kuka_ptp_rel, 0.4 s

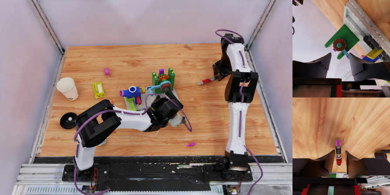R joints -6 152 144 -77 10 61, 504 -353 26, 6 -18 -98, -92 -39 2, 36. L joints -61 112 61 14 -38 101, 343 -47 112, 84 -25 -48, -20 68 -71, 63. Camera -179 3 955, 51 4 -86, 1 -100 -4

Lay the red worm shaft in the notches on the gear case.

R: PTP_REL {A1 0.02, A2 -0.31, A3 -0.76, A4 0.64, A5 0.06, A6 0.01}
R: GRIP(35.2)
L: GRIP(63.5)
